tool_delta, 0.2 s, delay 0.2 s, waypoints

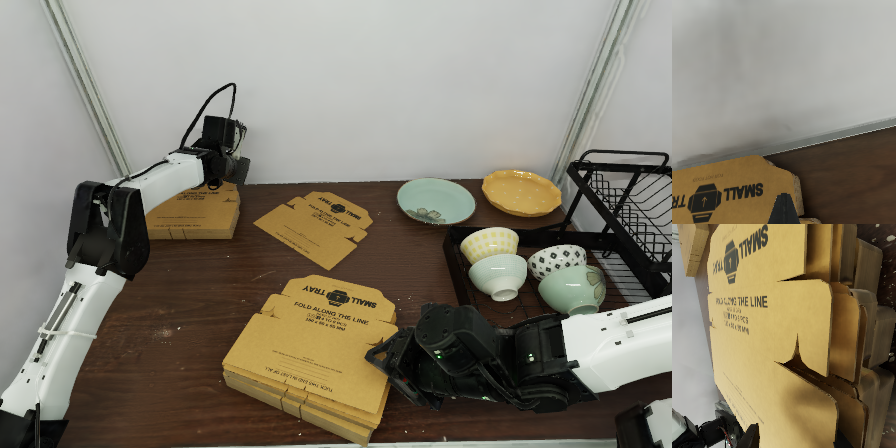R 56 556 331, -64 62 46, 59 77 -23, 39. L -275 552 881, -9 55 83, 94 31 -11, 0. Camera 654, -1 65 76, 100 2 0

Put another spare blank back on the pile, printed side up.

R504512485488499498501 L500501500500500500500
